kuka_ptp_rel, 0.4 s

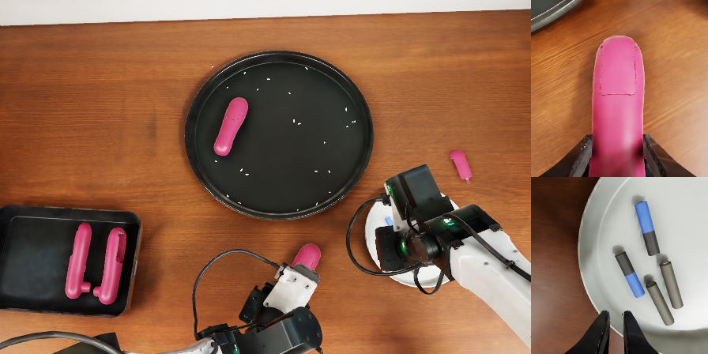R joints 21 81 44 -43 -1 15, 239 -150 73, 17 10 -98, 12 -99 -8, 10. L joints -67 83 18 12 -29 -26, 178 24 36, 64 -30 -71, -49 -87 -7, 31. Camera 29 37 925, 37 3 -93, 0 -100 -3

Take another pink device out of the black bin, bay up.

R: PTP_REL {A1 -10.48, A2 -2.45, A3 -8.09, A4 9.44, A5 -2.34, A6 -15.57}
R: GRIP(16.1)
L: PTP_REL {A1 0.41, A2 -0.06, A3 -0.49, A4 -0.48, A5 0.46, A6 0.42}
L: GRIP(17.5)
